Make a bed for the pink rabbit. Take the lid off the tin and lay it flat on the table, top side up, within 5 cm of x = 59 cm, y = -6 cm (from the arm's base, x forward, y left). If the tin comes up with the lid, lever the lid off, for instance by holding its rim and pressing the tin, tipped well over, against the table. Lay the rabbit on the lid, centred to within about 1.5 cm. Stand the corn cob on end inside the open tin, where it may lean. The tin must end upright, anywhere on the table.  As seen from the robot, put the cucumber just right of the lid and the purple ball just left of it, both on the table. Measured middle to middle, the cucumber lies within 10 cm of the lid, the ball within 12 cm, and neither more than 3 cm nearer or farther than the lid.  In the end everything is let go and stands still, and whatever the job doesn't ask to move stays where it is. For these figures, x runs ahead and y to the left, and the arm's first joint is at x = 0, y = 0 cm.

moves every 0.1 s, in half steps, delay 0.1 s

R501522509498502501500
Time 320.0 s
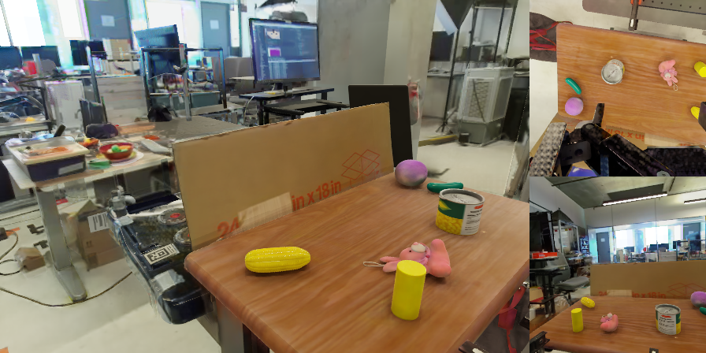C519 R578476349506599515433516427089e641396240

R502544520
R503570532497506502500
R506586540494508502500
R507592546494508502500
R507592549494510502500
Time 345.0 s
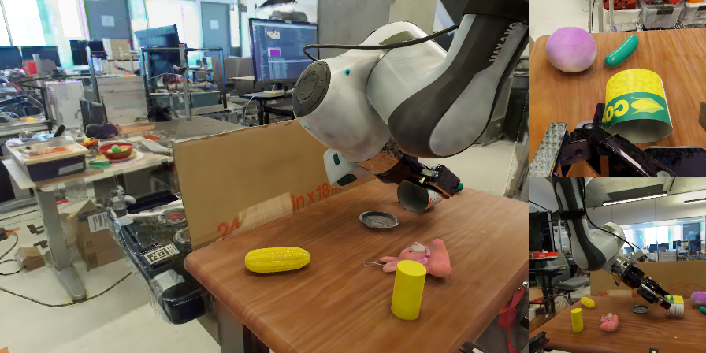C519 R575561398568557547558498418088e578431308

R498530528
R499530530
R502532530
R498528528
R497526527
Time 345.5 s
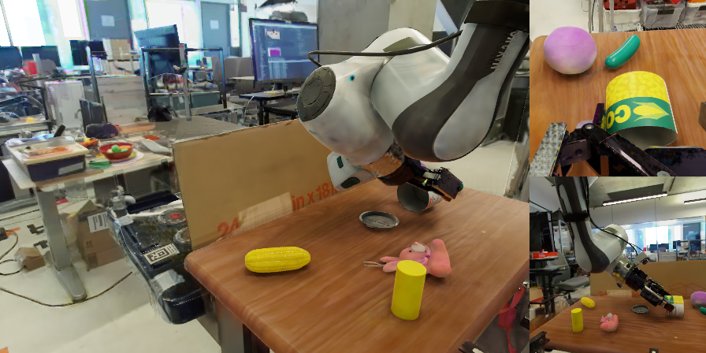C519 R577563400568557547558498418088e578432309

R493524525
R490522521
R490520521
R490520521
R494520519
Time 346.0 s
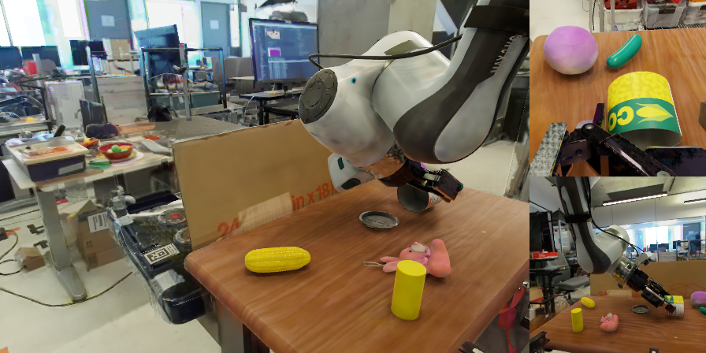C519 R576564401567557547558499419088e578433310

R495516513
R497508507
R497502502
hold
R499496498
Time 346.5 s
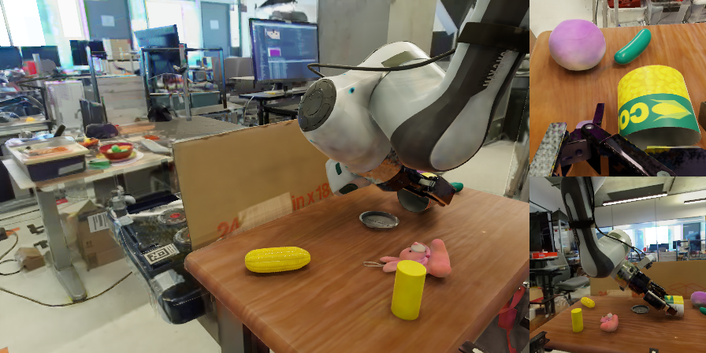C519 R576566403567557548559500419088e577436311

R499496496
R501496494
R501496494
R501496494
R501496494
R502496496
R502496496
R502496496
R502496496500500500460
R502496496500500500460
R502496496500500500460
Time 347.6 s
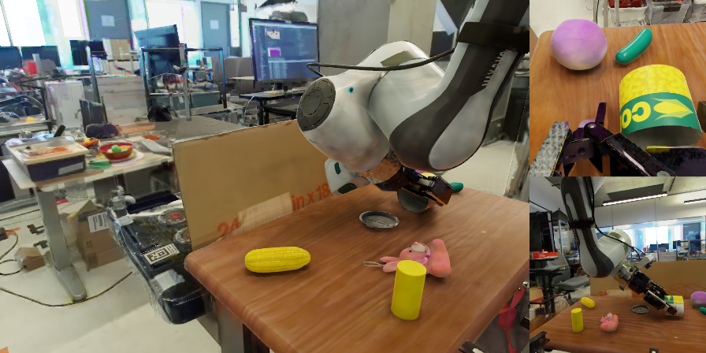C519 R576566403566557548559500419075e577436311

R502496496500500500460
R502498499500500500460
R502498499500500500460
R500500500500500500460
hold
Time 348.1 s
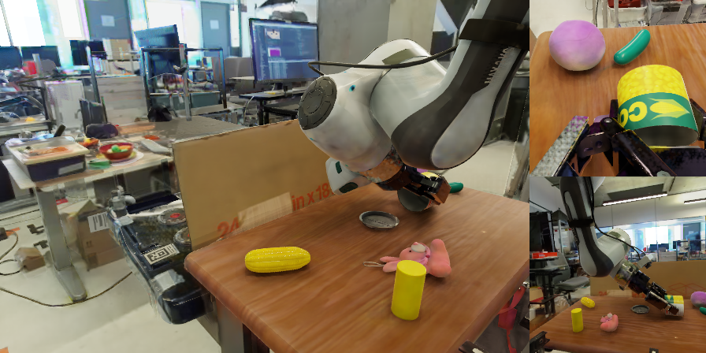C519 R576566402566557548559500419065e578434311

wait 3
R499478498498502504490
R499456496496502505490
R501452484486506519490
R504454471477508530490
R507470461468512542490
R511482456465512544490
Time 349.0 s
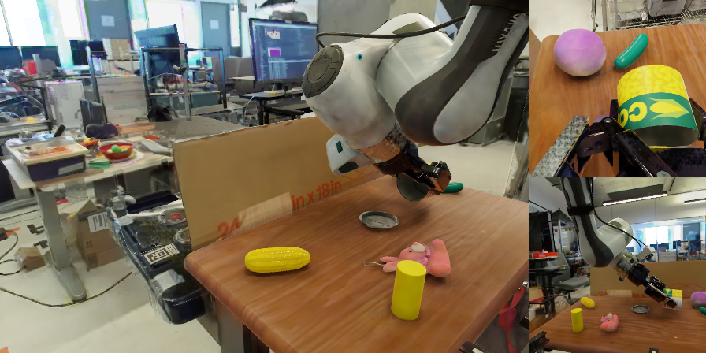C519 R575560401562565544557502418065e582429310

R509492453464512547490
R505498451467510547490
R502502450467510547490
R500502451468510549490
R499500452470510548490
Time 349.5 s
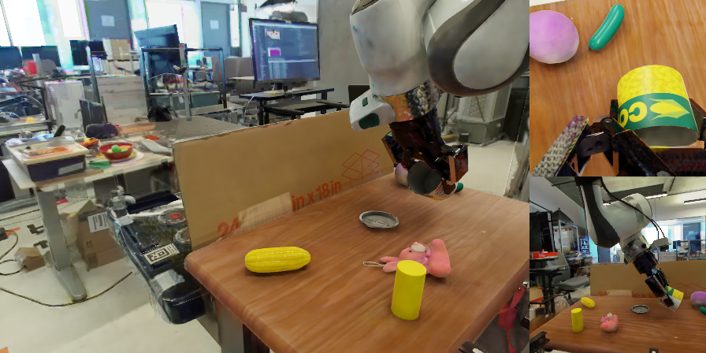C519 R576559394540589523549501413065e598418310

R498498455471510549490
R499498457474510550490
R498496458475508551490
R499496460476508550490
R500496461478510552490
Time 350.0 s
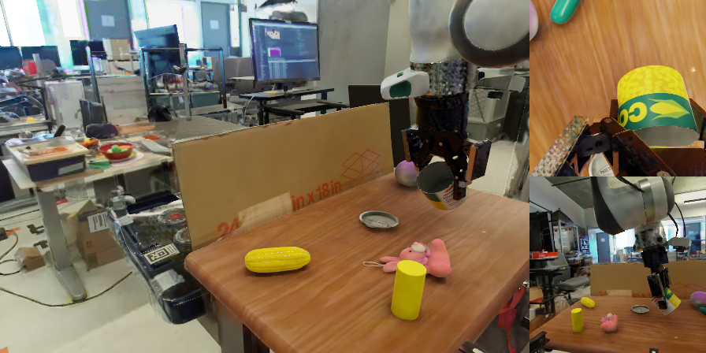C519 R576559386511599505541499409065e612413310

R498496462479510551490
R498496465480510552490
R499496467482510551490
R497496468483510553490
R497498471486510553490
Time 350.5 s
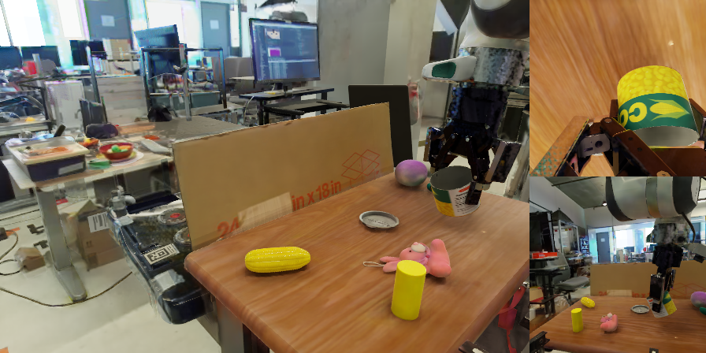C519 R577558378480597490535498406065e627412310

R493500473487510555490
R490512475487512555490
R489520476485512556490
R485532489491508543490
R483538500494506531490
